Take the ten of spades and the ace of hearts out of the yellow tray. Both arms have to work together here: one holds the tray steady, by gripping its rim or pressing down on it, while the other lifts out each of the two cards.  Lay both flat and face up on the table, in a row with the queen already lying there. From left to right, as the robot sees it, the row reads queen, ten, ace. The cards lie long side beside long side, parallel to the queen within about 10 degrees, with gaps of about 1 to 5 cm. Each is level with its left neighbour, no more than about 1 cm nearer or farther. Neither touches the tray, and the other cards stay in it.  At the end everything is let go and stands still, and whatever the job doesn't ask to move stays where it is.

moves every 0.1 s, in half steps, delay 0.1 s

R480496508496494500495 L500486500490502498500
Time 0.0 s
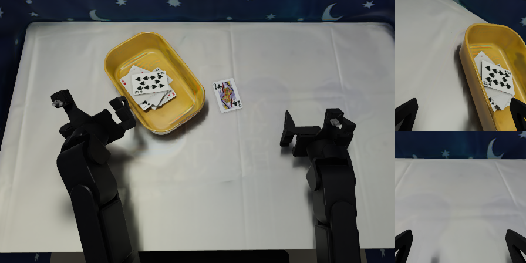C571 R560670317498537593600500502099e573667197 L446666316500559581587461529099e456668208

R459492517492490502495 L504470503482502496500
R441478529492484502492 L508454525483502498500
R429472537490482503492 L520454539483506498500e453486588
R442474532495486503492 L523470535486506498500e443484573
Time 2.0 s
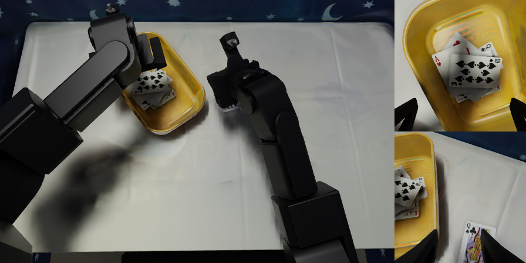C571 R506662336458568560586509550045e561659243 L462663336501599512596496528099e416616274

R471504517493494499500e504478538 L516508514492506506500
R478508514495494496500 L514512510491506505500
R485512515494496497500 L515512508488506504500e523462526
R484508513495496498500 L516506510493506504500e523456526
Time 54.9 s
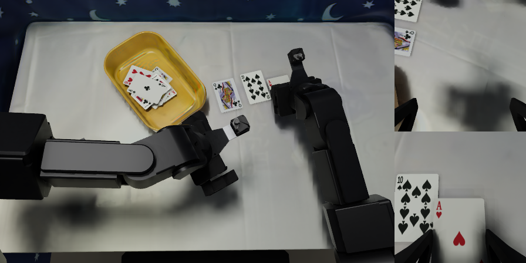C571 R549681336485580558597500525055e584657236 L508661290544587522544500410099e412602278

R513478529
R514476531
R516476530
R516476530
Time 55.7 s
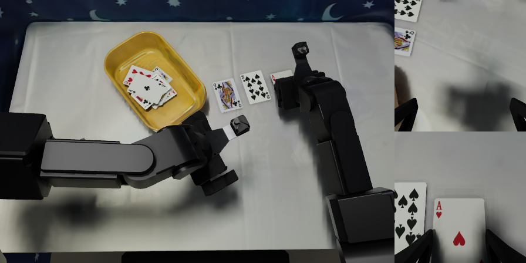C571 R552682340485580557597500525055e585656239 L508661290544587522544500410099e412602278

R504476516
R504476516
R505480513
R502486508
R501494502
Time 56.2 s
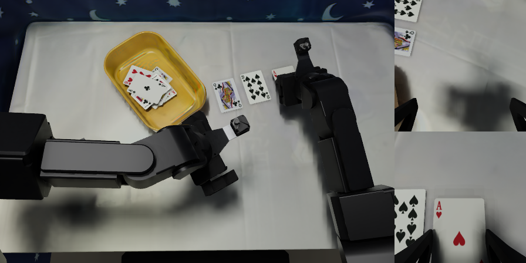C571 R552680342485579559597500525055e585655240 L508661290544587522544500410099e412602278

R498496501
hold
R501506511500498500500
R502514517
R506516515
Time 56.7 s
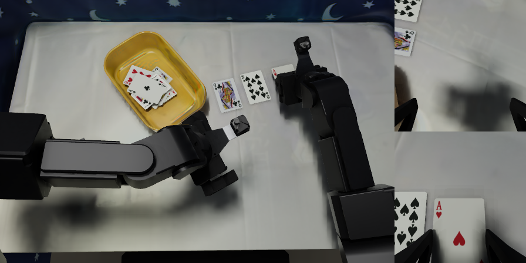C571 R552679343484578560597500526055e585655241 L508661290544587522544500410099e412602278

R505520509
R502522508
R501520511
R500518509496498497500
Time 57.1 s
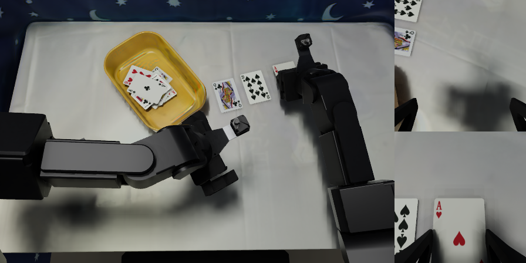C571 R553681346484578560597500525055e585654243 L508661290544587522544500410099e412602278

R498514505
R499514503
R497516499
R498516496
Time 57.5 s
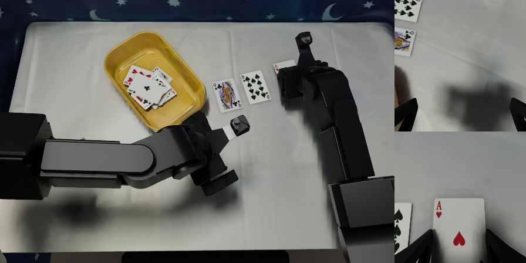C571 R554682347484579560597500525055e585653244 L508661290544587522544500410100e412602278

R495514496
R495512496
R495512496
R495512496
R495510496
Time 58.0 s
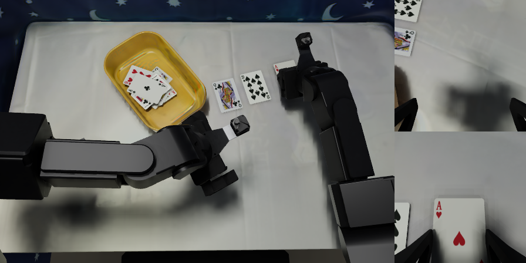C571 R554683348484579560597500525055e585653244 L508661290544587522544500410100e412602278

R494510497
R495506496
R498506496
R499504498
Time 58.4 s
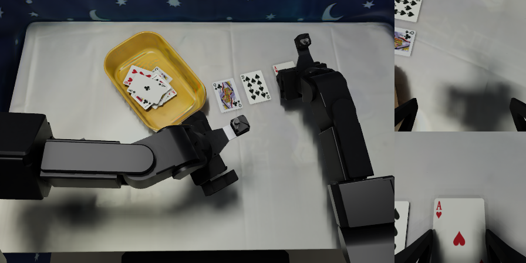C571 R554684347485579559597500525055e585653244 L508661290544587522544500410100e412602278

R498504496
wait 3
R500500500500500500514
R498498501500500500507
hold
hold
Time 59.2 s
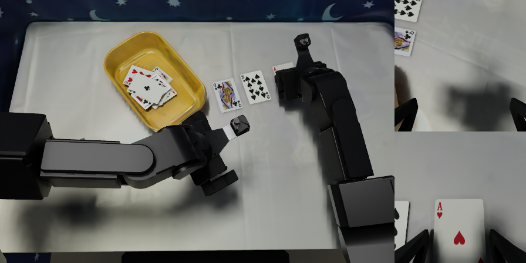C571 R554684347485579559597499526063e585653244 L508661290544587522544500410100e412602278

hold
hold
R500500500500500500508
R500500500500500500508
R500500500500500500505
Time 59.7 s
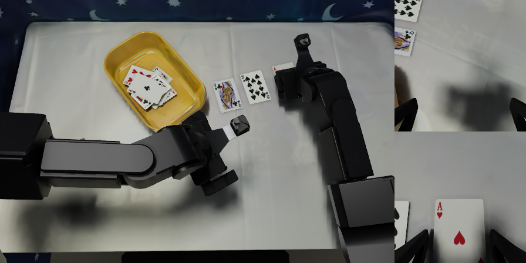C571 R554684347485579559597499526066e585653244 L508661290544587522544500410100e412602278

hold
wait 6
R500476496
R501452493
R497420472
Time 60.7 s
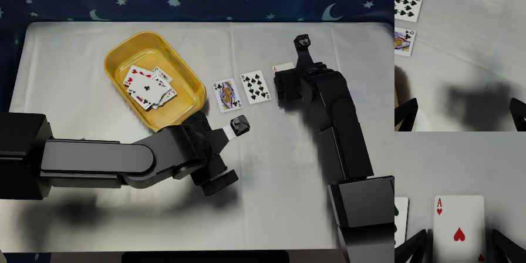C571 R554683346485581557597499526069e585653244 L508661290544587522544500410100e412602278

R499406451506500503500
R503406433508500503500
R509418426
R504446455505500502500
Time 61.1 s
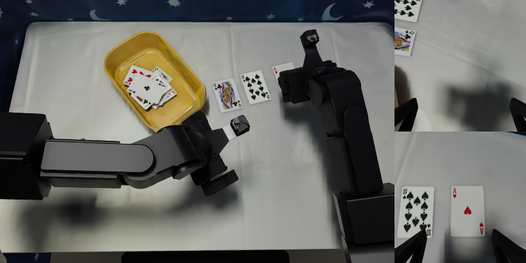C571 R553668336486581557597499526069e587654240 L508661290544587522544500410100e412602278

R502470487508498503500
R505492497
R510498497
R510500497
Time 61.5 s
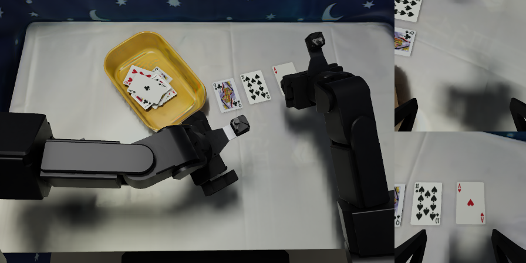C571 R552663333484579559596499527069e588655237 L508661290544587522544500410100e412602278

R510500497
R507502496
R503502496
hold
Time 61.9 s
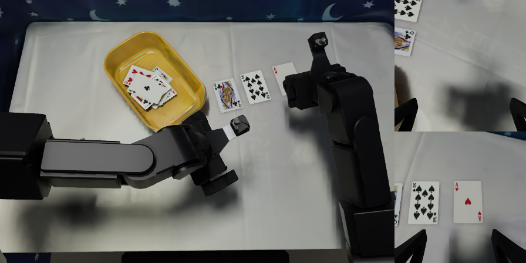C571 R553663333485579559596499526069e589655237 L508661290544587522544500410100e412602278

hold
R501496502
hold
hold
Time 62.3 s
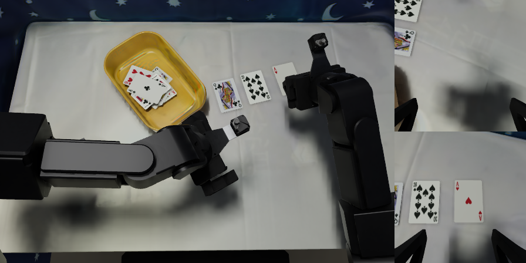C571 R553663332484579559596499526069e589655236 L508661290544587522544500410100e412602278

hold
hold
hold
hold
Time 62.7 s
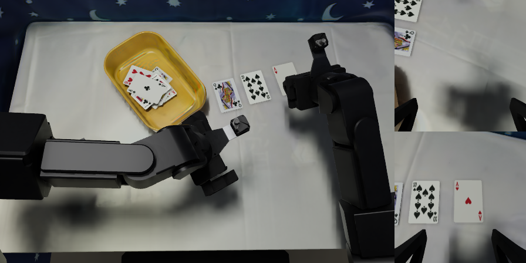C571 R553663332484579559596499526069e589655236 L508661290544587522544500410100e412602278

hold
hold
hold
hold
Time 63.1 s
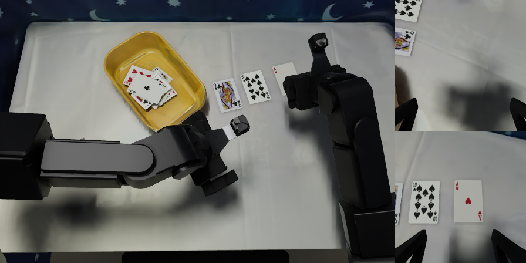C571 R553663332484579559596499526069e589655236 L508661290544587522544500410100e412602278

done
